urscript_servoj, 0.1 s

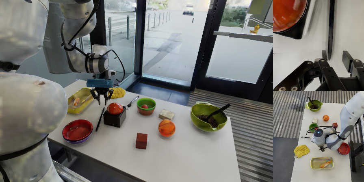R joints 16 33 1 -120 -3 149 -5, 523 155 54, -10 -4 -99, -38 92 0, 34. Camera -116 -325 599, 80 32 -50, 39 -92 3
servoj([0.2714, 0.5680, 0.0091, -2.0941, -0.0479, 2.6013, -0.0801])
rq_move(156)

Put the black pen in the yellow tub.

servoj([0.2669, 0.6296, 0.0088, -2.0842, -0.0483, 2.6528, -0.0852])
rq_move(157)
